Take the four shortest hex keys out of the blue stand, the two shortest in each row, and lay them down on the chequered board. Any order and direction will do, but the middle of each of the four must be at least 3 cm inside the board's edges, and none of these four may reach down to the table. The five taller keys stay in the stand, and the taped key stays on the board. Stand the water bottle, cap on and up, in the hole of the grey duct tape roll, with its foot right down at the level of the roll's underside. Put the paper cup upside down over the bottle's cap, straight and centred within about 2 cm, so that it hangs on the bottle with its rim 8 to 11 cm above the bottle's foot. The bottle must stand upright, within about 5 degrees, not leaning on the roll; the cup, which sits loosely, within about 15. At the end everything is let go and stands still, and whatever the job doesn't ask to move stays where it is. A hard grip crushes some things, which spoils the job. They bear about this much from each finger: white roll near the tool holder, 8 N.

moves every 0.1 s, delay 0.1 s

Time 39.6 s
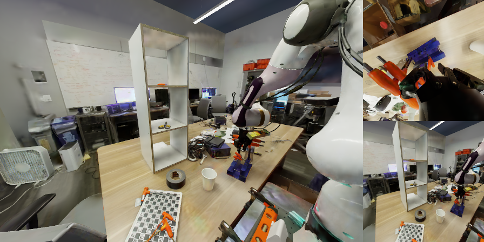C517 R604607426503600508405505470037e600460339

R499498501
R499498498
R499499497
R500499497
R500499497
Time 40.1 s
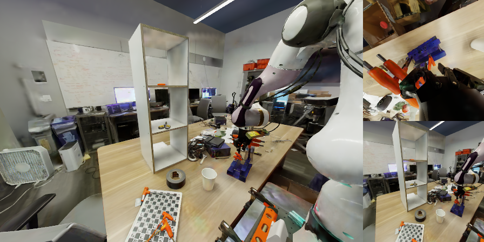C517 R604607428503600509404505471037e600461340

R500499497
R500499497
R500498498
R500498498
R500498498
R500498499
R500498499
R500498499
R500498499
R501505498500501500500
R503511497501503500500
R503519497501503500500
R504525498501503500500
R504525500
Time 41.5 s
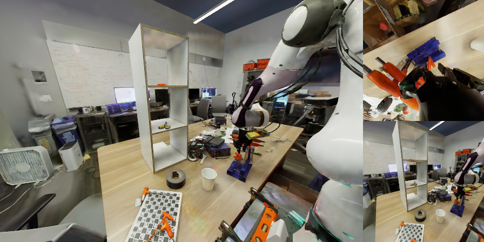C517 R604608426503600508404505473037e600461340

R504526503
R504524505
R504522506
R504519507
R503518508
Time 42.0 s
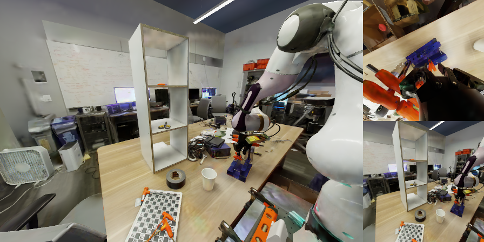C517 R604614425503600507403505474037e600463344

R503518509
R503515507501500500500
R503513506
R503511506
R502509507
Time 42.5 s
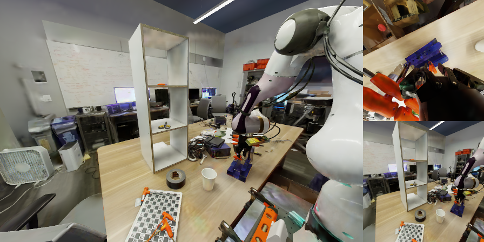C517 R604616424503600507403505474037e600464346

R502509507
R502509507
R502509507
R502509506
R502507505
R501504504
